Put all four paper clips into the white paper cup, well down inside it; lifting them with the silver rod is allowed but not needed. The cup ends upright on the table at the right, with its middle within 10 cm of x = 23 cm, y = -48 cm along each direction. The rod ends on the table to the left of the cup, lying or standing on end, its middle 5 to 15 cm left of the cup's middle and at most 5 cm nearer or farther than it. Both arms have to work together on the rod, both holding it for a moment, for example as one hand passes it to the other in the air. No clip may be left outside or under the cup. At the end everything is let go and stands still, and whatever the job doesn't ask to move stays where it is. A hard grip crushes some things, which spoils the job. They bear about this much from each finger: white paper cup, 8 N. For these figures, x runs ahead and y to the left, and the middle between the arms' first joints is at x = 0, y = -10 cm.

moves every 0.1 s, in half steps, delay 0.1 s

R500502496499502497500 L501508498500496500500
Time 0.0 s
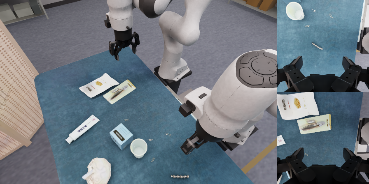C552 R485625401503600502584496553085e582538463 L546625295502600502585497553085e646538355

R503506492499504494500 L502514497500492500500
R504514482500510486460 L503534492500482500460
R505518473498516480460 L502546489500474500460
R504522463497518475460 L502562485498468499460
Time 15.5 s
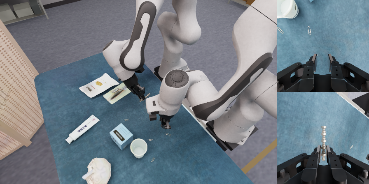C552 R506679379544588480565454440012e540532434 L530674337500600505494495600024e612531346

R504516559529492525490 L524530491497522501500
R504516559529492525490 L525530490497522501500
R503516556527490524490 L525530490494524501500
R499516558527492524490 L523532489494524501500
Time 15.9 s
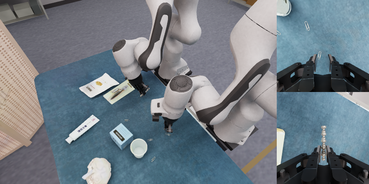C552 R507682391528596501576478438012e545531436 L535680335500600503512497599024e608531344

R499522551524494522490 L521538492497520501500
R500526542519494519490 L516538493498514499500
R500520523510496511490 L509526494498508499500
R496522510506498506490 L502520497
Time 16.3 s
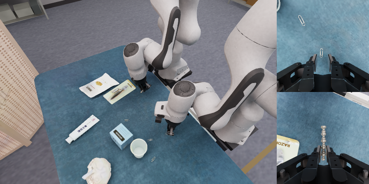C552 R507687400516598515580496440012e546531436 L539687334501600501523499597024e601532340

R495522504 L501518498499504502500
R497526505505498503490 L503524499
R497520505 L504520498
R497514501 L501512498
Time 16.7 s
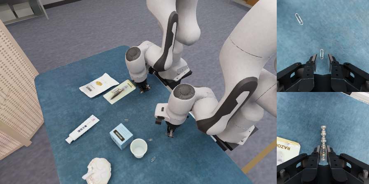C552 R507691401515597518580499440012e541532432 L539691333500600501525499597024e596533336

R498514499 L498508499
R498516499 L498508499
R498514499 L498508499
R498510499 L498504499
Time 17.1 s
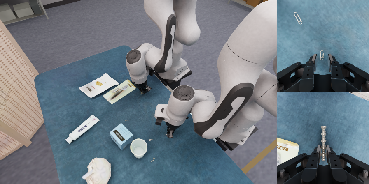C552 R507694401515597518580499440012e538533430 L539693333500600500525500597024e594533334

R497506501
R497504501499500502514
R497502501499500502514
R498502499500500500514
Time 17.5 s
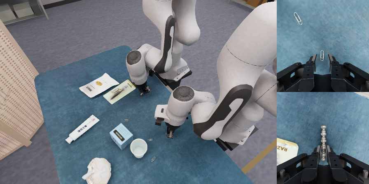C552 R507695401514597517580499440020e536533429 L539693333500600501525500597024e593534333

R500502500500500500506
hold
hold
hold
